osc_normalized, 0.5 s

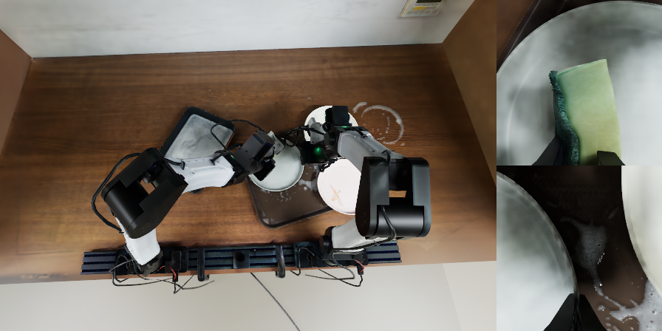R 291 -205 31, 20 34 -92, 12 -94 -32, 3. L 293 -88 31, 43 -42 -80, -75 -66 -5, 18. Camera -44 -24 843, 36 -1 -93, -4 -100 -1

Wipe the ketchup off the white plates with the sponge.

[0.006, -0.004, 0.002, -0.001, -0.001, -0.022, 1.00, 0.114, 0.092, -0.002, -0.002, -0.005, -0.004, 0.76]
